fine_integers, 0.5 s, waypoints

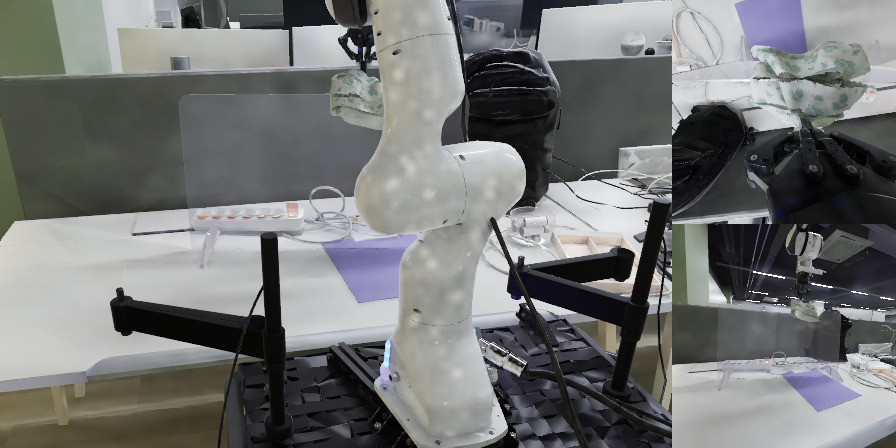R 698 -68 439, 9 0 -100, 19 98 2, 3. Camera -724 307 683, 89 -19 -40, -21 -98 0
69793,-6798,43888,2908,30381,187,301

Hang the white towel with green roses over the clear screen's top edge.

69709,-6848,43794,2917,30410,161,4301
